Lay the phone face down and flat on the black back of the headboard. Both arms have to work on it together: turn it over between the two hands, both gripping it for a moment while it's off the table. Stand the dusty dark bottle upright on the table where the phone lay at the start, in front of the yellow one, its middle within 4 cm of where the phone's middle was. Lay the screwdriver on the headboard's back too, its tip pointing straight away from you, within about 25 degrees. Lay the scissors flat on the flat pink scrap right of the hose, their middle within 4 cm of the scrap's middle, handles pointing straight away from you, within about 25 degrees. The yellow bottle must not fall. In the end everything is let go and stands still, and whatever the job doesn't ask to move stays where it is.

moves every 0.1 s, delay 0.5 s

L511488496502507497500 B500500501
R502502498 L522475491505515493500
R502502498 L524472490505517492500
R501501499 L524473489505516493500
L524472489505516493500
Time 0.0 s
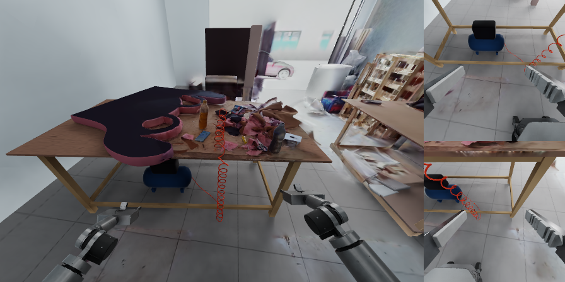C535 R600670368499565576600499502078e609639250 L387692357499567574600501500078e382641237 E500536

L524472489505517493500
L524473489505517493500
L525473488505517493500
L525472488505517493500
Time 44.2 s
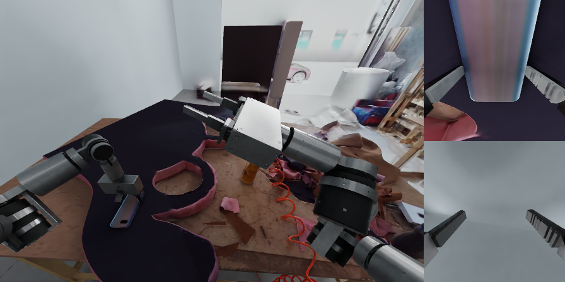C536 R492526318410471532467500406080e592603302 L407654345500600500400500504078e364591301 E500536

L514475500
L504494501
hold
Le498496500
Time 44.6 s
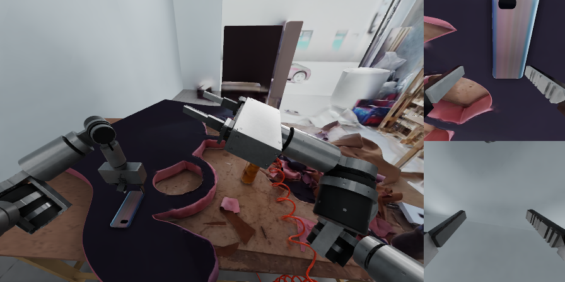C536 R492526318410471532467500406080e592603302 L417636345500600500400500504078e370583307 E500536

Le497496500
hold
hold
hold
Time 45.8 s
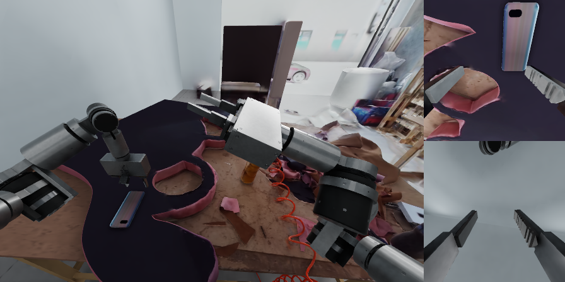C536 R492526318410471532467500406048e592603302 L422627345500600500400500505078e375577310 E500536

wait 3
R507508520499505497500e506501501
R531531572494517490500e523501503
R572559627486531483500e544501503
R554541584490522489500e530500501
R584550587488525487500e537499499
R568541568490519489500e529499499
R607553571485524488500e539497496
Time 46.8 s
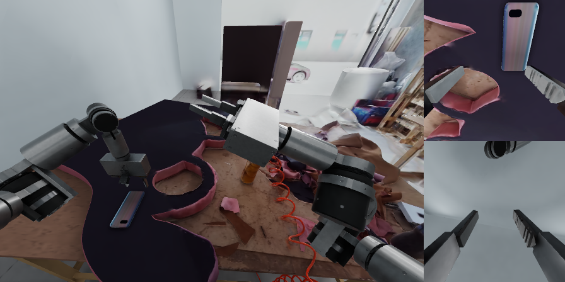C536 R495530327411476539460500408046e595603302 L422627345500600500400500505078e375576310 E500536

R584542553488519490500e530498496
R613549545483522490500e536496493
R662568543476529488500e550494487
R603539519486518494500e532496490
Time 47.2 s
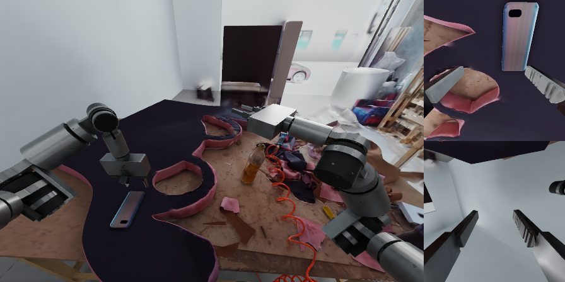C536 R525552369430503572428498430046e611603303 L422627345500600500400500505078e375576310 E500536

R573527502489512496500e522496492
R569526500489511496500e520496493
R533511499495505499500e510497496
R505502499
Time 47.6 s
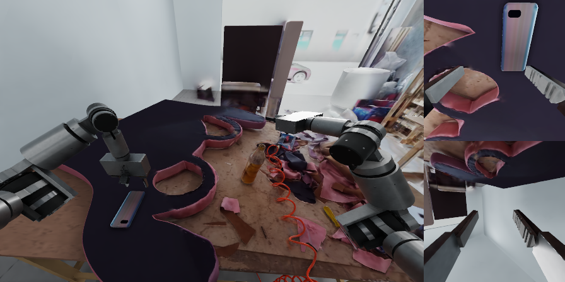C536 R573575394461533586409499459046e625602300 L422627345500600500400500505078e375576310 E500536

hold
hold
hold
R507520496493501498500e503499498
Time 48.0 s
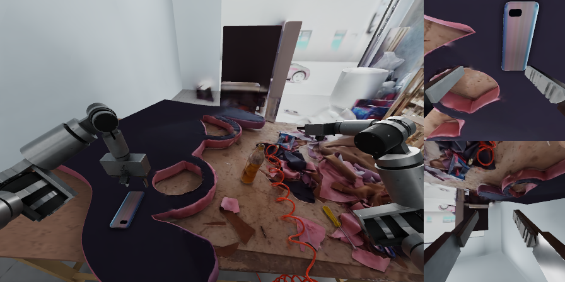C536 R606587397480549585402499478046e636601297 L422627345500600500400500505078e375576310 E500536

R527570479476503494500e513499493
R551616449458505491500e523499485
R569629415447506490500e528498480
R571609392446507492500e528497479
R558573394454507495500e523497481
R536537427471505498500e515498487
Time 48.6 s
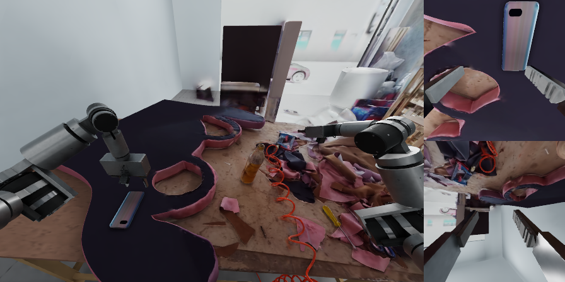C536 R610596395482558579402499479046e638600296 L422627345500600500400500505078e375576310 E500536

R513511473489502500500e506499495
R503502496
hold
hold
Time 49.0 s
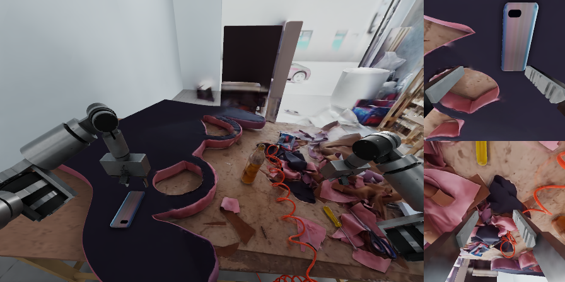C536 R637644358498598518401500488046e648600288 L422627345500600500400500505078e375576310 E500536

hold
R499512504501501500500e495508499
R500543510501503500500e483524498
R502567507500504500500e474535496
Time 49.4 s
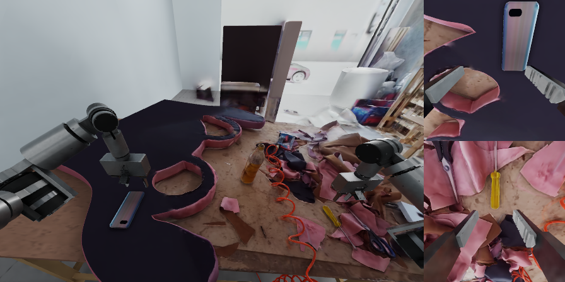C536 R644651345500600500400500492046e651599286 L422627345500600500400500505078e375576310 E500536

R501558499e479529494
R499525498e491512497
R498504500
hold
hold
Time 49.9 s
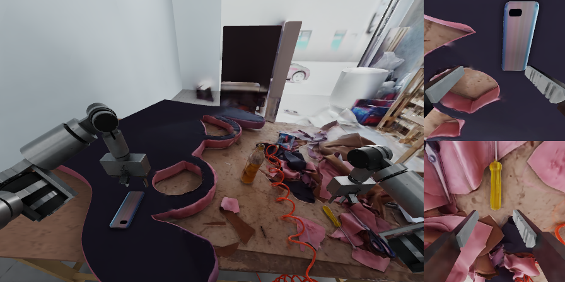C536 R645663348500600501400500494046e648604285 L422627345500600500400500505078e375576310 E500536

hold
R501501501
R501502501499501500500
R501502501
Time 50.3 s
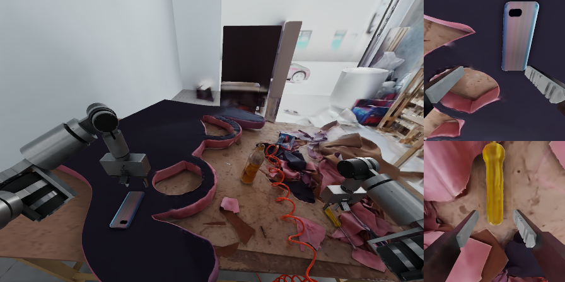C536 R644674347500600501400500495046e643611284 L422627345500600500400500505078e375576310 E500536

R500502502
R500502501
hold
R500501500500501500500
R500502500
R500503500
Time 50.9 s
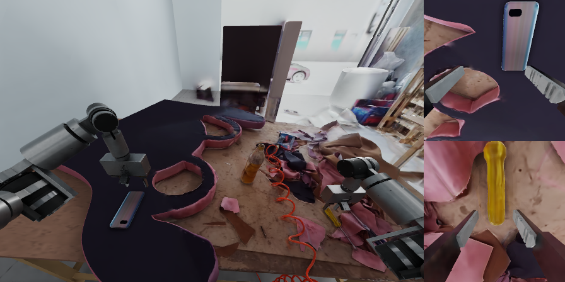C536 R645674347500600500400500497046e643610285 L422627345500600500400500505078e375576310 E500536

R500503500
hold
R500501500
R500502500
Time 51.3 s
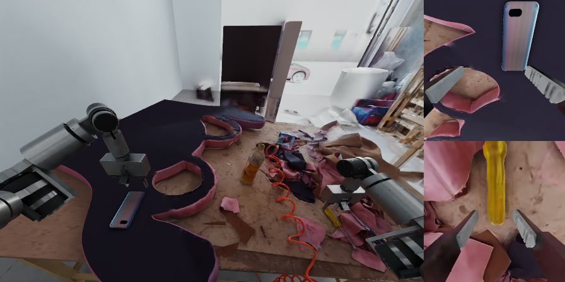C536 R645675348500600500400500497046e643610285 L422627345500600500400500505078e375576310 E500536

R500503500
R500503500
hold
R500502500
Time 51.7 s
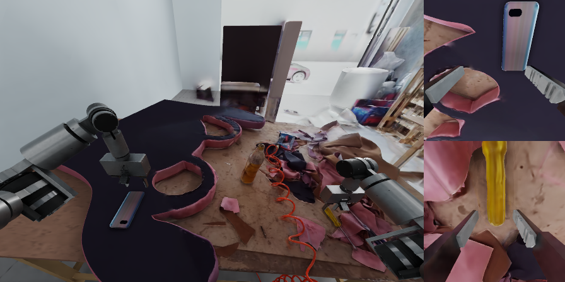C536 R645675348499600500400499497046e642611285 L422627345500600500400500505078e375576310 E500536

R500503500
R500503500
R500502500
hold
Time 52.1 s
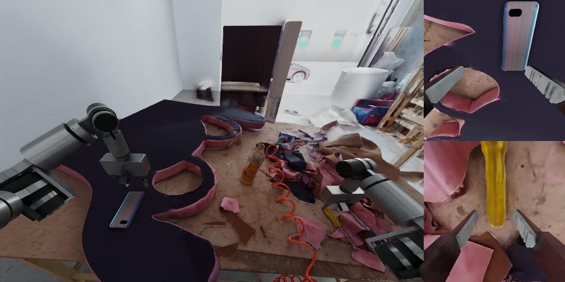C536 R645676348500600500400500497046e642611285 L422627345500600500400500505078e375576310 E500536

R500502500
R500503501
R500503500
R500503500
